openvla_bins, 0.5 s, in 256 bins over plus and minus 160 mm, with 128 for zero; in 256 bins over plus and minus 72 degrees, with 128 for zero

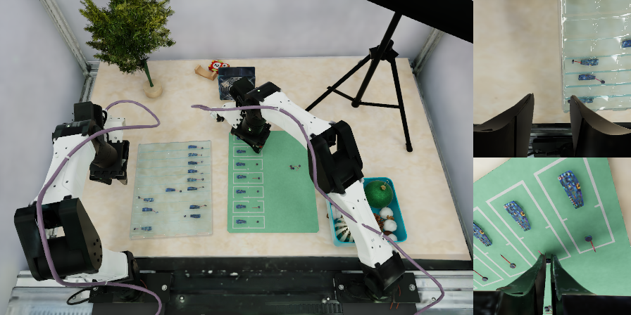R 59 -28 1088, -16 41 90, 47 -77 43, 5. L -314 55 948, 3 26 97, 100 -1 -3, 40. Camera 959, -2 -49 -87

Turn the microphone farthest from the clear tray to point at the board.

128 125 125 129 128 128 59 128 128 128 128 128 128 116
